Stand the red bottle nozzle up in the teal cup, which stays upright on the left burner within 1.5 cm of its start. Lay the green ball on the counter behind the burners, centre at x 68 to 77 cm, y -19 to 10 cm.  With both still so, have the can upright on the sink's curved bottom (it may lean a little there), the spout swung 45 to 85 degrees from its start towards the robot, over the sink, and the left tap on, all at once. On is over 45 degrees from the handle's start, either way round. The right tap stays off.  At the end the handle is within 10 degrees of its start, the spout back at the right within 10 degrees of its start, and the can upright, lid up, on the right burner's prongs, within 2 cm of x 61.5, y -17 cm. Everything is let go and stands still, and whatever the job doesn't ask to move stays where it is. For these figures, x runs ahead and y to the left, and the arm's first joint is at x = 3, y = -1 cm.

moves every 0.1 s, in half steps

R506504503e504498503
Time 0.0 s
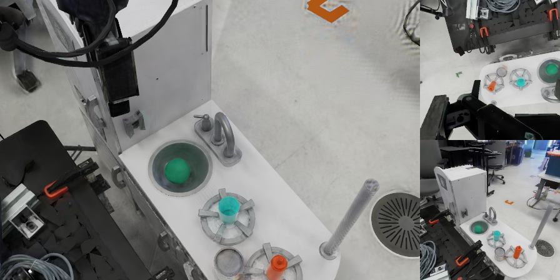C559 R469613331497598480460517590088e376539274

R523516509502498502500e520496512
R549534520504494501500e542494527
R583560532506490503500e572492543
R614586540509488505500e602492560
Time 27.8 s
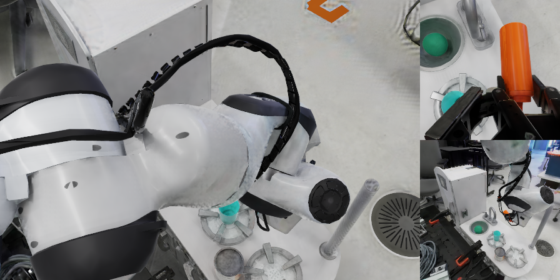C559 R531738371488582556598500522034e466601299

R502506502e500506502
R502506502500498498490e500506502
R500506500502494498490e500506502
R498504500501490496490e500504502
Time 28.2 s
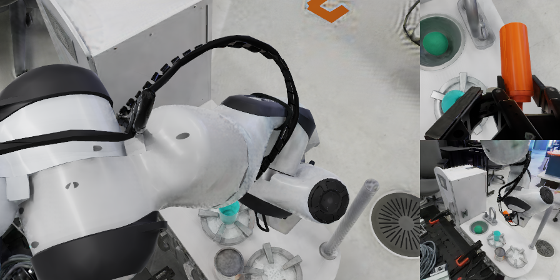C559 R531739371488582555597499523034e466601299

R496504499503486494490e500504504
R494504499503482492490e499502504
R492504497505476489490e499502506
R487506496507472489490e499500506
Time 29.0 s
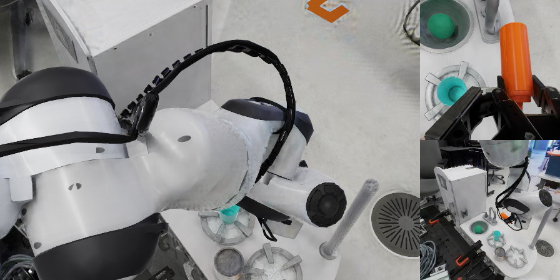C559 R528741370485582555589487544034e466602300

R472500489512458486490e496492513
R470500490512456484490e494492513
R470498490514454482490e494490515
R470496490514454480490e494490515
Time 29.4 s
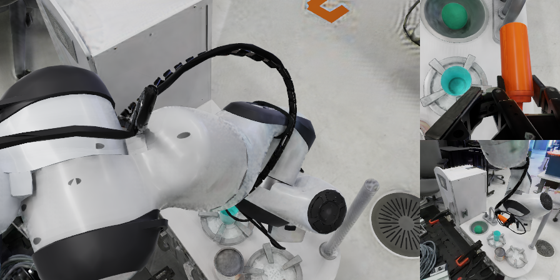C559 R526742368482581555578478558034e466602300

R468496488516452480490e494488515
R468494488518450480490e494488515
R468492486519448477490e492486515
R468490486519448475490e492486515
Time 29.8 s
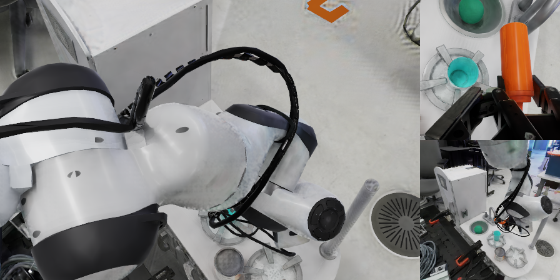C559 R522744367477579556556464574034e466603302

R468488488521446475490e492484515
R468486488523446475490e492484515
R470484488525446473490e492482515
R472482487525446471490e492482515
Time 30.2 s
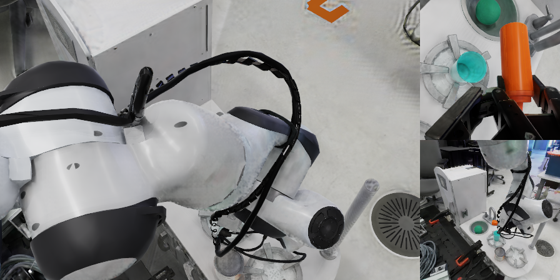C559 R518745365473577557530450581034e465603303

R472480487527446470490e490480515
R472476489528444468490e490478515
R472474489528446468490e490478515
R475472491530446466490e490476515
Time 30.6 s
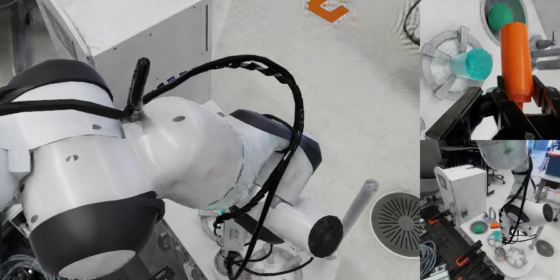C559 R515745364469575559499438578034e465603304

R475470491532446466490e490476515
R477466491532446466490e490474513
R479464491532448464490e490474513
R483462492534450464490e488472514
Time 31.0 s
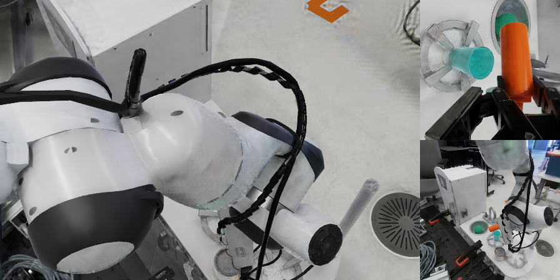C559 R512745363466572560468431565034e464603305

R483460494536450463490e488472514
R483458494536452463490e488472514
R485458496535452461490e488472514
R487458496535454461490e488472514
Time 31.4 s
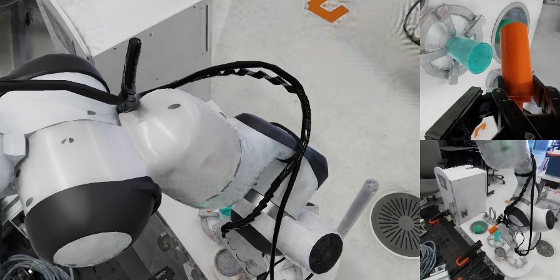C559 R510743362464569563442431542034e464602306

R490456497535456459490e488472514
R490456497535456459490e488472514
R492454499535458459490e488472514
R492454499535460461490e488474514
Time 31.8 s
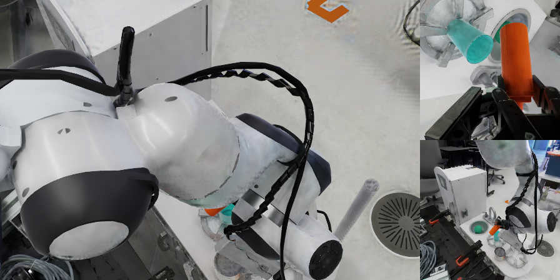C559 R509741361462566565423439517034e463601307

R494454501535462461490e487474512
R496454500535464461490e489474511
R496454502535466461490e489474511
R498452502533468462490e489474511
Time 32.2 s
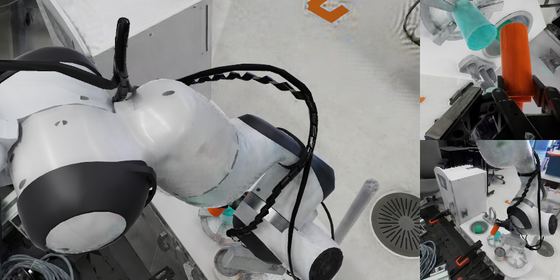C559 R509739361462564567413451496034e463601308

R498452502534470464490e489474511
R500452504532470464490e489474509
R500452504532472466490e489474509
R502452504530476466490e489474509
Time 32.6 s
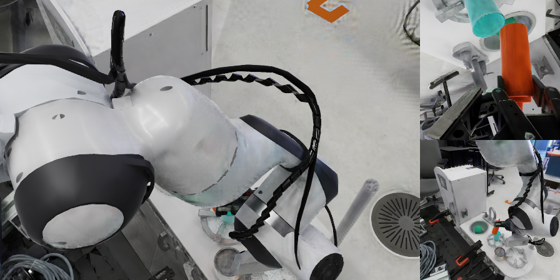C559 R508737361461561569408470475034e462600309

R502454504528478468490e489474509
R502454504527480470490e489474509
R503454506525482473490e489476509
R503456506523484475490e489476509
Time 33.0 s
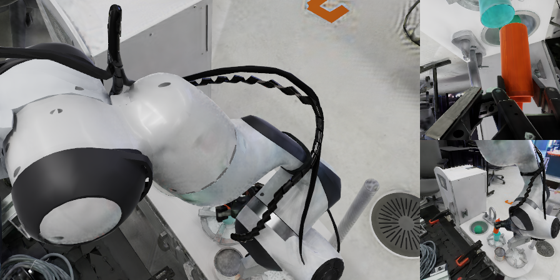C559 R508735361461559571408484463034e462600310

R505456505521486477490e489476507
R505458505520488479490e491476507
R505458505518490482490e491476505
R505460505516492484490e491476505
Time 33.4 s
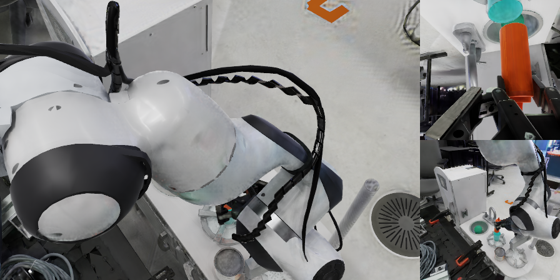C559 R508734361461558572410493457034e462600310

R503462506515496488490e491478505
R503462506513498490490e491478505
R502464504511500493490
R502464504509500495490
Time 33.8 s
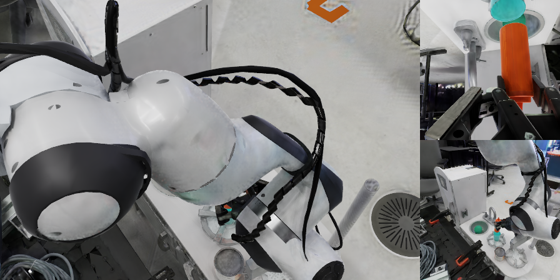C559 R508734362462557573410496456034e462599310

R502464504509500495490
R502468504507500495490
R502478502
R500490502
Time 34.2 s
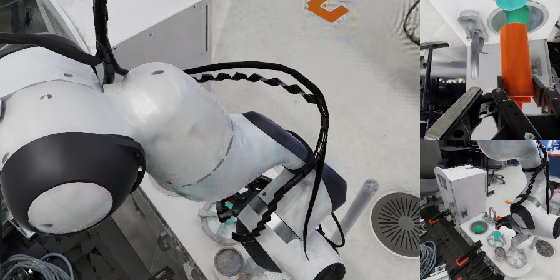C559 R509729362463555575410500456034e461597311

hold
R498504500
R500506500
R502506500
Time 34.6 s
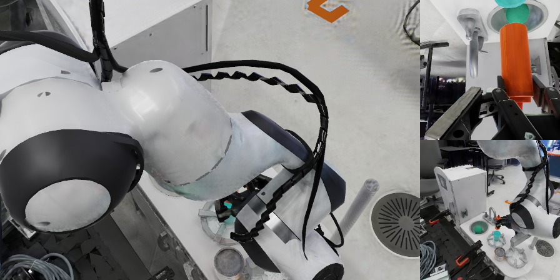C559 R508729362463555575410500456034e460596311

R502504500
R502504500
R502504500
R502504500
R502504500
R502504500
R502520500
R502532500
R504536501
R506538501
R510534503
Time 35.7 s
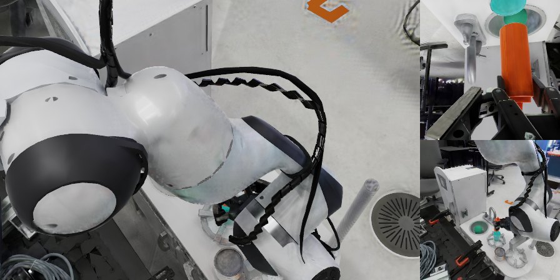C559 R507733362463555574410499455034e461599311

R512530502
R513528504
R513526504
R512526502e514524480
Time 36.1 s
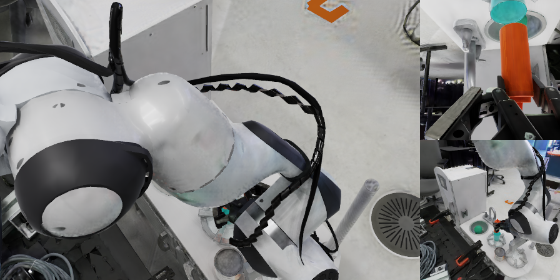C559 R507736362462555574411499455034e462602311

R512524502e513520478
R512518502
R512514500
R510512501
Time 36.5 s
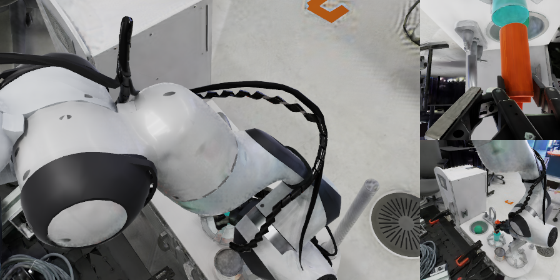C559 R508738362463554576410499456034e463604310

R508510501
R508510501
R506508501
R504506500
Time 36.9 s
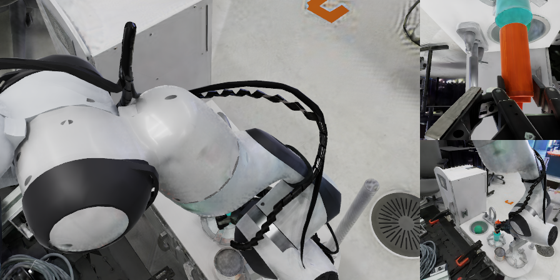C559 R509738362463555575410501455034e463604309

R502504498
hold
hold
hold
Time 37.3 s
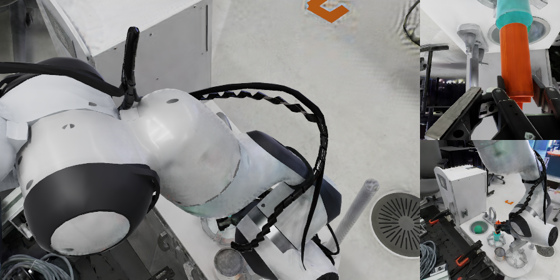C559 R509739362463555575410501455034e464605309

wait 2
R500520500
R500540496
R500556496
R500562498
R502558500
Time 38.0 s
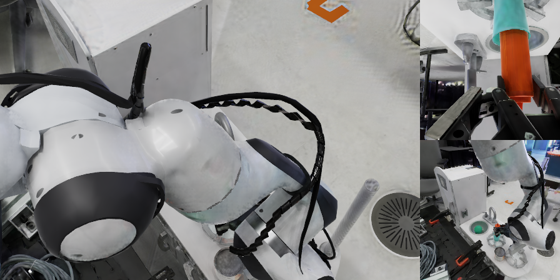C559 R508745361463556574411499455034e464609309

R506540503
R508530503
R511522505e508524483
R508520503e508522483
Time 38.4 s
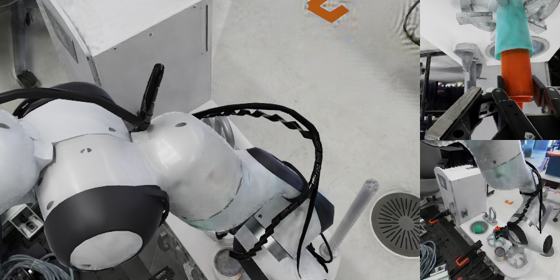C559 R508751361462556574411499455034e465614308

R506520501
R506520499
R504522500
R502522502
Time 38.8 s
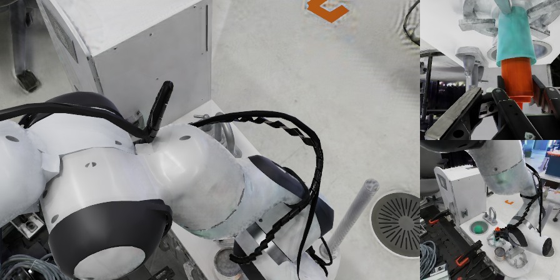C559 R509753361463555575410500456034e466617306

R500516502
R500510502
R500506500
hold
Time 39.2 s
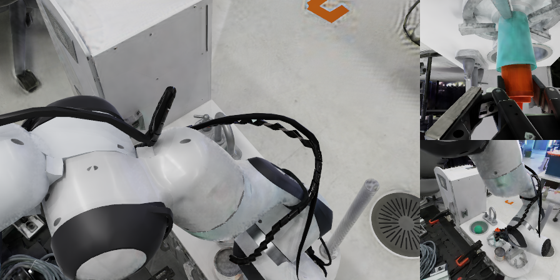C559 R509755361463555575410500456034e466619306

hold
hold
R500502500500500500540
R500500500500500500540
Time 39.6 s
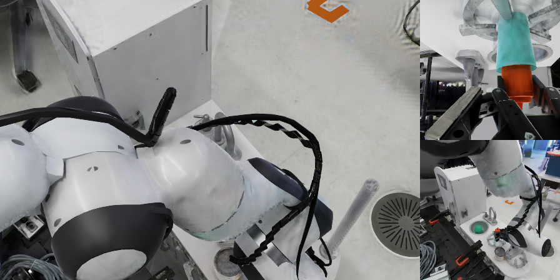C559 R509755361463555575410500456039e466619306

R506478487498500500540
R513454472498500500535
R516414466488508501526
R514378464480518502516
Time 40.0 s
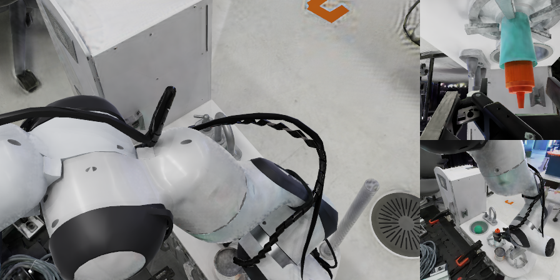C559 R512752359465557574410500457076e466615306

R497370476470526502506e462322519
R479374493462530501500e444314535
R453404512458532501500
R437430526458534503500
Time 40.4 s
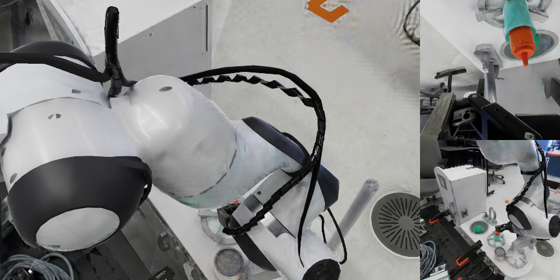C559 R515738359475569568405494471078e461596309

R429454531458536503500
R431466529458538503500
R436470524458538503500
R444468521460538503500
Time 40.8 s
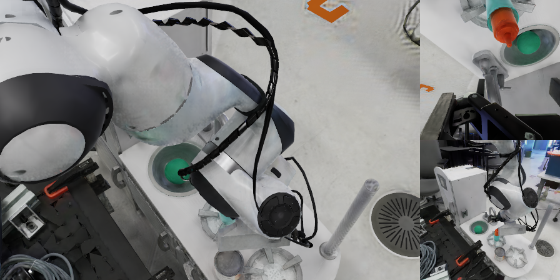C559 R508735366484582554401489489078e451585319

R450466518460538501500
R454464518462540501500
R453464514460540499500
R453466512460538501500
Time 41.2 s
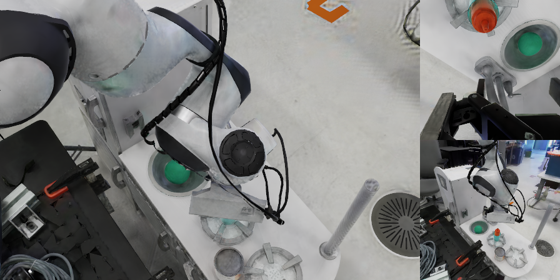C559 R503733372493592539401488509078e441581328

R455468512458536501500
R457468511458536499500
R463470509462536499500
R466472504466532498500
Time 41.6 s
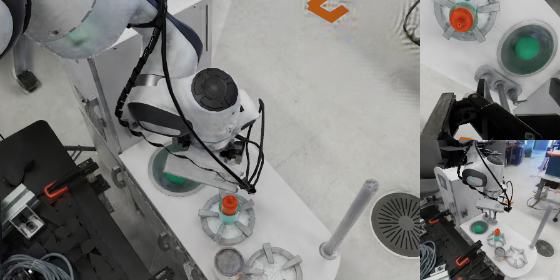C559 R497730378497598521404492527078e429579338

R473478497469528498500
R484484486480522499500
R488490483482518500500
R490492481484516502500
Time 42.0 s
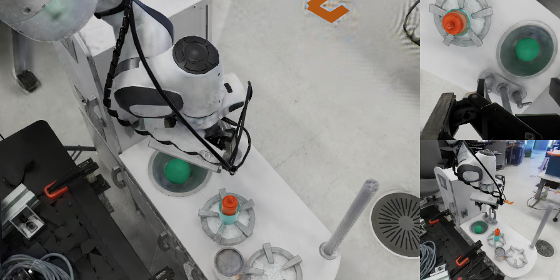C559 R494728380501599511407497537078e421579343

R488492483482516504500
R485490492482516504500
R484490498482516504500
R488490500486514504500
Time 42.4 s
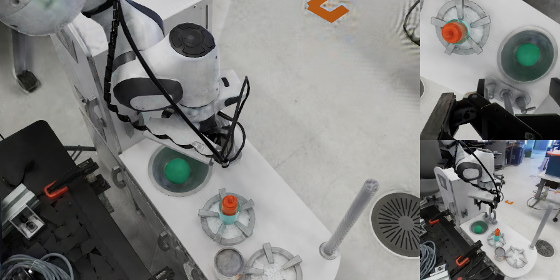C559 R493727380501600505409499542078e417580345

R493492495490510503500
R497494490492508503500
R500494486494506503500
R500494486496506502500
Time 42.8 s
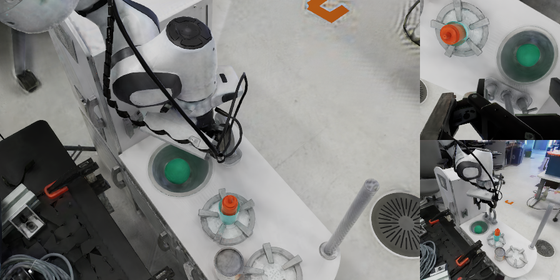C559 R492727381502600501410501545078e415581347

R498492486496504502500
R497492490
R495494495
R496498499
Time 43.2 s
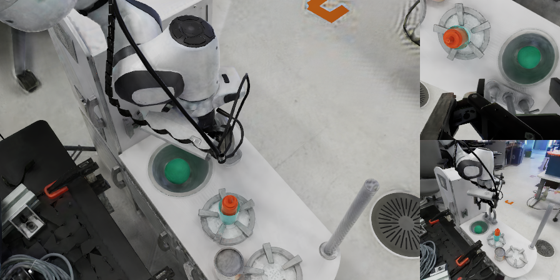C559 R492726380501600500411501546078e414581347

R496500499
hold
hold
hold
hold
